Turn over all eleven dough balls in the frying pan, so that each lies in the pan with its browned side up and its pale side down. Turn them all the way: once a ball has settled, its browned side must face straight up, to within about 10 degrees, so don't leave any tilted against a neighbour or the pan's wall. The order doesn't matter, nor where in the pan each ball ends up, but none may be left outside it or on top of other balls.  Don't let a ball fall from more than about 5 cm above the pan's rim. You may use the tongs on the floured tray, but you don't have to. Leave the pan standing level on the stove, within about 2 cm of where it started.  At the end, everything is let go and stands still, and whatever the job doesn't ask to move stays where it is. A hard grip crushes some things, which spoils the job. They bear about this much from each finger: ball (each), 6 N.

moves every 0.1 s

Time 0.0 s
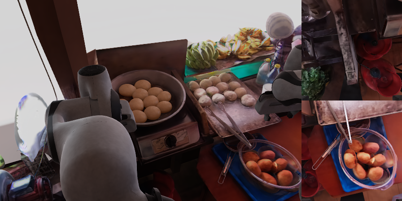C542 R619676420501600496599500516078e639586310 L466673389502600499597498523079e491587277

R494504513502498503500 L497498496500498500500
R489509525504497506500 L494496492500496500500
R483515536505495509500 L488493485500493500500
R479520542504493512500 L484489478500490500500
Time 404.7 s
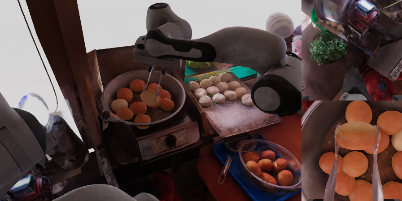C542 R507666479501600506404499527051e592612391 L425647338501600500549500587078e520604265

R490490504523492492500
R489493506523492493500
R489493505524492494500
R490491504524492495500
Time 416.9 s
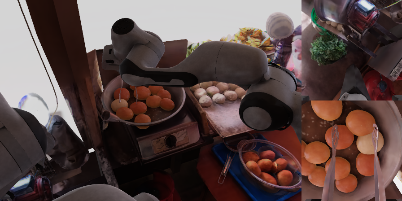C542 R479661470498591542400498500055e580615382 L425647338501600500549500587078e520604265

R487495503517477498500
R488494501517477499500
R491493500517477500500
R493492499517476500500
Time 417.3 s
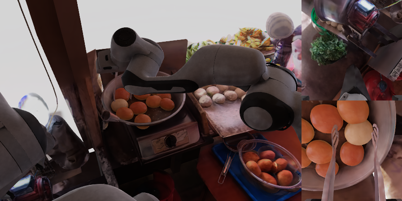C542 R471661472484583554403497476055e580614381 L425647338501600500549500587078e520604265

R497494498516476501500
R501496497515476502500
R505501496515478503500
R509505494514480503500
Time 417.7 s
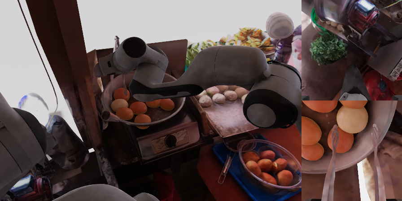C542 R466661472467573560411497454055e582612382 L425647338501600500549500587078e520604265

R511506492511485502500
R513506490509489501500
R514503489508493501500
R515502488507495502500
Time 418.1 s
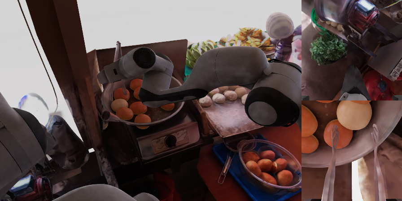C542 R466664472458567561417499445055e584611382 L425647338501600500549500587078e520604265

R515502487506496503500
R514502486505497502500
R513500487503498501500
R512498489
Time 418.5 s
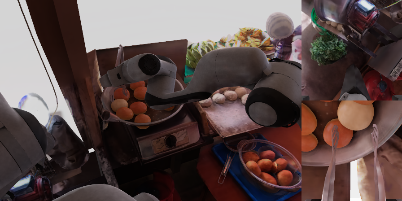C542 R468666471454563563419500442055e584610381 L425647338501600500549500587078e520604265

R511496490
R510496491
R510496492
R510498492
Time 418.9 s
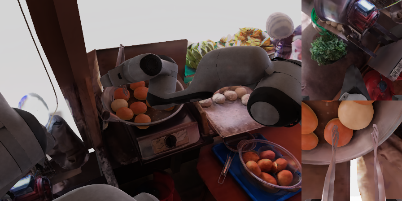C542 R469664470454562564419500441055e585609380 L425647338501600500549500587078e520604265

R508501494
R505504496
R502504498
R499504500
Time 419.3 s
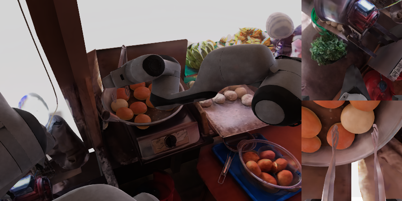C542 R471664468454562563419500441055e586606379 L425647338501600500549500587078e520604265

R498502501
R497500502
R497500502
R497500502
R497500502
R497500502
R497500502
R497500502
R497500502
R498500502
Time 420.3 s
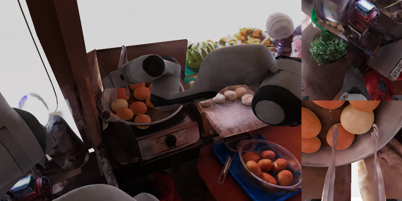C542 R471664468454562563419500441055e586606379 L425647338501600500549500587078e520604265

R498501502
R498501502
R499501501
R499501501
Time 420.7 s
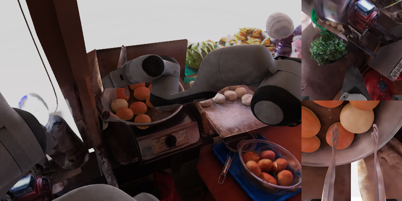C542 R470664469454562564419500441055e586607379 L425647338501600500549500587078e520604265

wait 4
R500500498
R499500496
R499508497
R499516498
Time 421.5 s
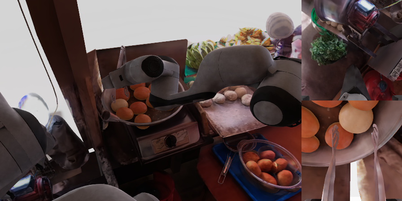C542 R470665468454562564419500441055e585608379 L425647338501600500549500587078e520604265

R499523500
R499526501
R499520501
R498517501
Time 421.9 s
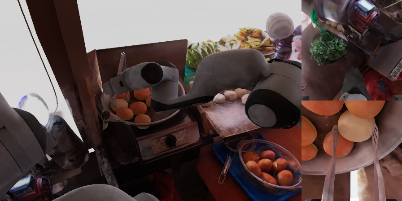C542 R470672468455563563419501441055e583610380 L425647338501600500549500587078e520604265

R498512501
R498510501
R498509501
R498509502
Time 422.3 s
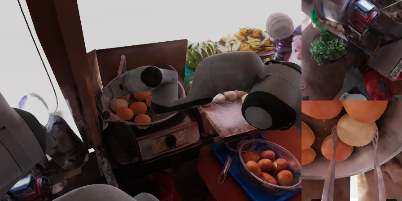C542 R469676469455563563419501441055e582612380 L425647338501600500549500587078e520604265

R499509502
R499509502
R499507501
R499505501
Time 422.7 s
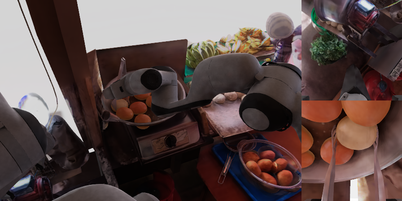C542 R469678469455563563419501441055e581613381 L425647338501600500549500587078e520604265

R499502501
hold
hold
hold
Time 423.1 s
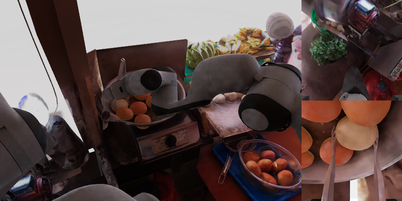C542 R469679469454562563419501441055e581613381 L425647338501600500549500587078e520604265

R500500500501501501495
R500500500501501501495
R500501500500500500495
R500501500500500500495
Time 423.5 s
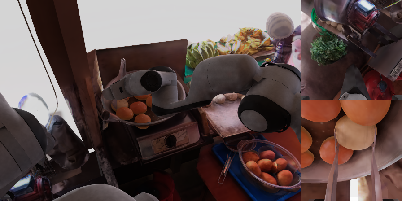C542 R469679469454562564419500442048e580613380 L425647338501600500549500587078e520604265

R500500500500500500495
R500500500500500500495
R500500500500500500495
R500500500500500500495
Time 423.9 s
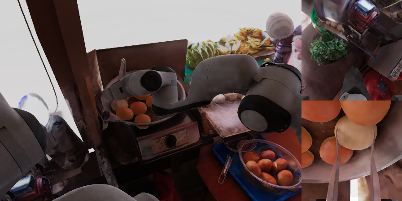C542 R469679469454562564419500442046e580613380 L425647338501600500549500587078e520604265

R500500500500500500509
hold
hold
hold
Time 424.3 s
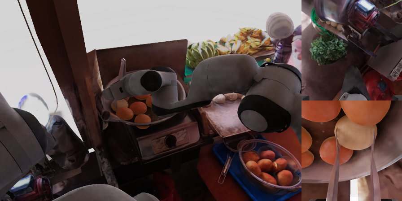C542 R469679469454562564419500442047e580613380 L425647338501600500549500587078e520604265

R501487500
R501474499501500501500
R503459498
R507448495502501501500
R521447490502506500500
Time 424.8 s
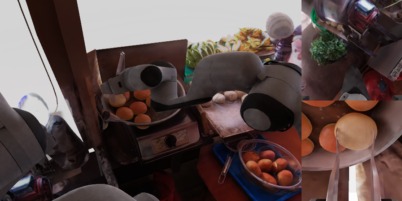C542 R468669470452558566419499442047e582611379 L425647338501600500549500587078e520604265

R533450485501511499500
R546468478500516498500
R556483472499519498500
R553495473498517498500
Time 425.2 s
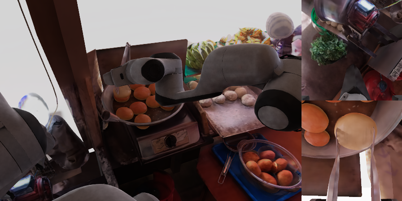C542 R476658467461555574412500453047e587602372 L425647338501600500549500587078e520604265

R556500472498518498500
R558502473499519499500
R552501476499517499500
R553500474499517499500
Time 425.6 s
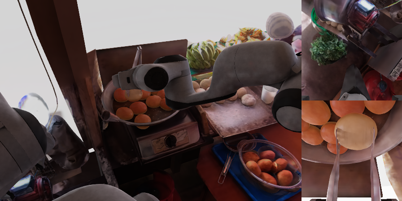C542 R487659463474555579405499469047e592595365 L425647338501600500549500587078e520604265

R556499472499519499500
R550499475499516498500
R551504473500516498500
R552508473501517499500
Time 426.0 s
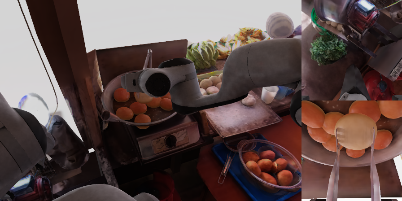C542 R497659459486555582401499484047e597591361 L425647338501600500549500587078e520604265

R546522475502514499500
R538533477502510499500
R527540481502506498500
R520542485502504498500
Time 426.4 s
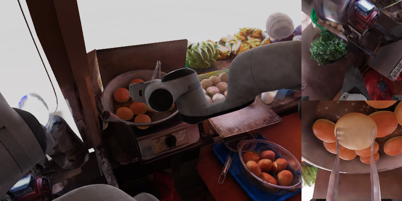C542 R506668454495553585400498495047e599590359 L425647338501600500549500587078e520604265

R514536488502502498500
R510532490503502498500
R508523492503501498500
R508517493502501498500
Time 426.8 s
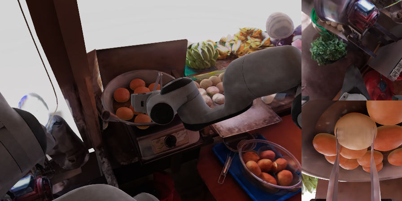C542 R507677453496551586400498496047e596591360 L425647338501600500549500587078e520604265

R508509494501501498514
R509504495501501498507
R508502495
R508501494
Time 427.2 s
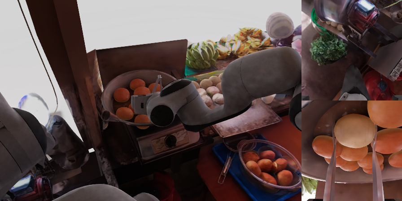C542 R507678453496551586400499496055e595592360 L425647338501600500549500587078e520604265

R508502494
R508502494
R508502494
R507501495
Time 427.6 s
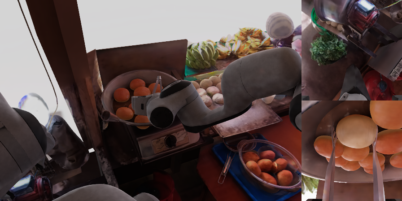C542 R508679452497550587400500497054e595592359 L425647338501600500549500587078e520604265

R506500495
R506499497
R505499498
R503499499
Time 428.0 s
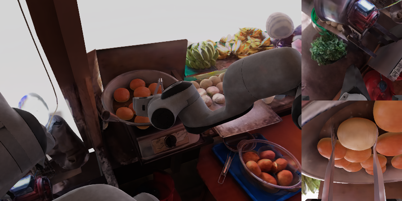C542 R509679451498550586400500497055e596591359 L425647338501600500549500587078e520604265

hold
R499483506494500500500
R498468512489500500500
R497454520481500499500
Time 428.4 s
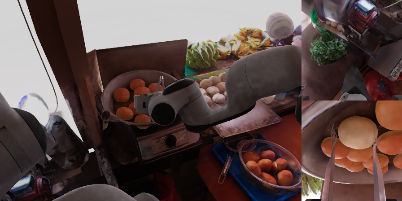C542 R510676452500555584400501499055e598590359 L425647338501600500549500587078e520604265

R495444528476499500500
R494450533474500501500
R492460534473501502500
R491481534474503502500
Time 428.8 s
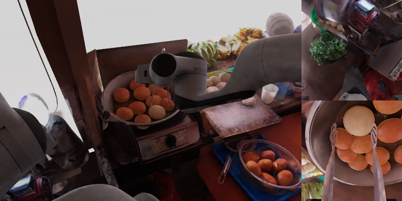C542 R513660460502575566400500502055e603588361 L425647338501600500549500587078e520604265

R490496533474505501500
R489508534474506502500
R487514536474507502500
R487517538474507503500
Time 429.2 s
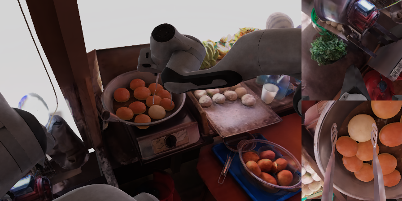C542 R515660466506590544401501511055e601591366 L425647338501600500549500587078e520604265

R488517539474507504500
R489517538474507506500
R490517537474507507500
R492519535474506509500
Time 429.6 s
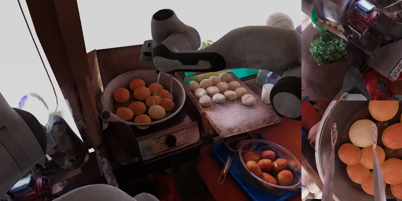C542 R518664474508598519402503522055e595599376 L425647338501600500549500587078e520604265

R493520534474506510500
R492523531476505510500
R491524528479504510500
R489523524483502510500
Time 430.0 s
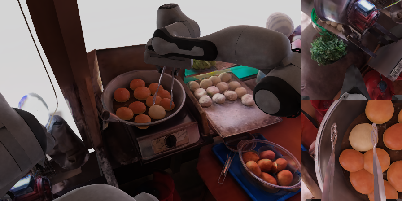C542 R520670480504600496405505530055e592608387 L425647338501600500549500587078e520604265

R488520520486501510500
R488516516489500510500
R489512513491499509500
R490510512492498509500
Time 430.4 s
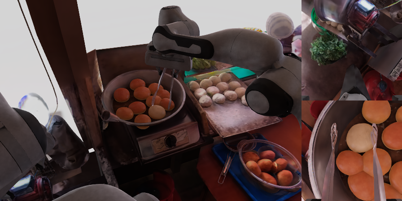C542 R520674482501599487406505533055e591614393 L425647338501600500549500587078e520604265

R490510511492498509500
R491510511492498509500
R491512512492499509500
R491510512494498509500
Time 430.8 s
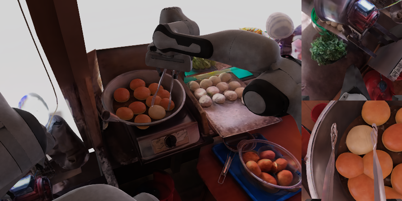C542 R520677483500598482406506533055e591617395 L425647338501600500549500587078e520604265

R491507511495498508500
R491504510497498508500
R490502508497498508500
R491502508497498508500
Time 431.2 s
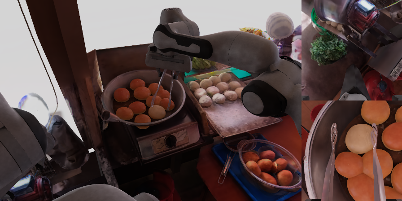C542 R520677483499598481406505533055e591619397 L425647338501600500549500587078e520604265

R491502508497498508500
R493502509498498506500
R495500508499498504500
R496497506
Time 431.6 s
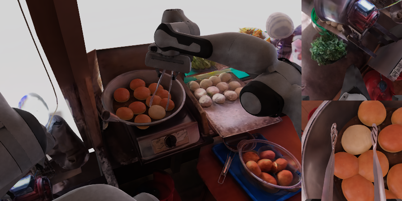C542 R519679485494597478405502532055e591622399 L425647338501600500549500587078e520604265

R496495502
R497494500
R498496498
R500498498
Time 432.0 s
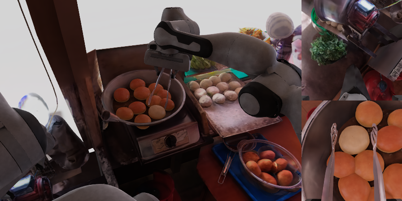C542 R518678486493597478405500531055e591624400 L425647338501600500549500587078e520604265

R501501498
R501501498
R501501498
R501501498
R501501499
R501501499
R502501499
R502501499
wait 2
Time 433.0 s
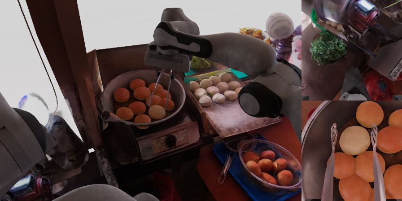C542 R518678485493597477405501531055e591624400 L425647338501600500549500587078e520604265

R501498500
R501498500
R500498500
R500498500
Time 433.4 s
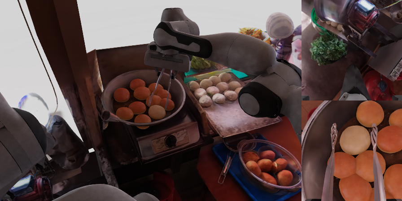C542 R518678485494597478405501531055e591624400 L425647338501600500549500587078e520604265

hold
hold
hold
hold
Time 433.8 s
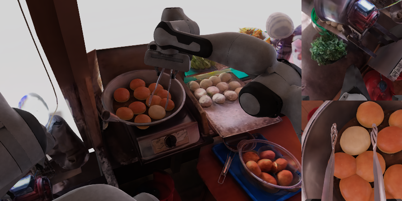C542 R518678485494597478405501531055e591623399 L425647338501600500549500587078e520604265

hold
hold
hold
hold
R503487496
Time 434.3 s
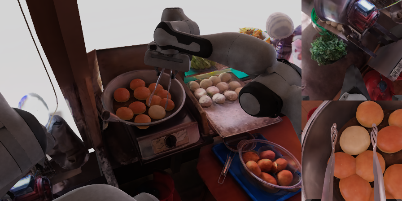C542 R518678485493597478405501531055e591623399 L425647338501600500549500587078e520604265

R507473491
R513453484
R519437477
R525428471498503498500
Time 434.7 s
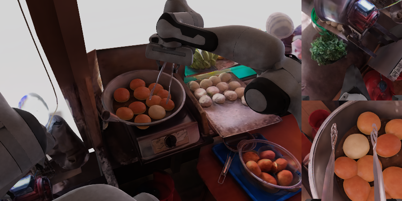C542 R520665482492597479405499532055e593616396 L425647338501600500549500587078e520604265

R530426469497505497500
R535434471494511494500
R537444474491516492500
R536460481489520491500
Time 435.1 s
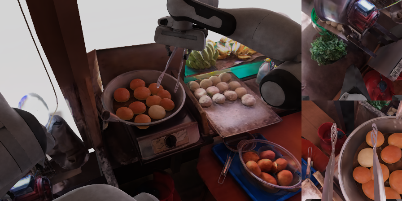C542 R530644473495597476410506543055e599606390 L425647338501600500549500587078e520604265

R532473487489522491500
R527484492488523492500
R523489495488524493500
R521493496488524494500
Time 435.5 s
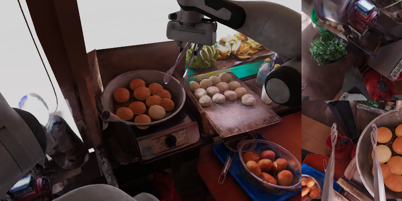C542 R539638470498595468425520563055e602603389 L425647338501600500549500587078e520604265

R520494497489524495500
R520496497489524495500
R520498497489524496500
R520501496489525496500
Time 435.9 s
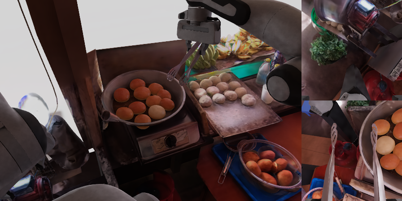C542 R546638471496592461446531578055e604603390 L425647338501600500549500587078e520604265

R520504495489525497500
R521507494489525497500
R521508494489525497500
R520511494490526498500
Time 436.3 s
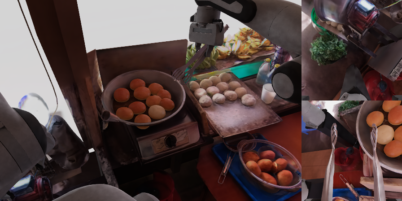C542 R553641470491589455470541586055e607601389 L425647338501600500549500587078e520604265

R519513496492527499500
R519515496493527500500
R519516496493527500500
R519517495494527500500
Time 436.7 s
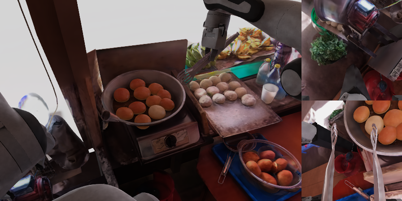C542 R560647471482587454497547588055e611597386 L425647338501600500549500587078e520604265

R519519495495527501500
R519521496496528501500
R519522495497528502500
R520524495498528502500
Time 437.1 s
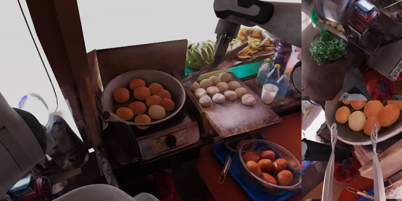C542 R567654472472586458523548584055e616592381 L425647338501600500549500587078e520604265

R520525495499528503500
R520527495501528504500
R520528495503527504500
R521530494506527505500
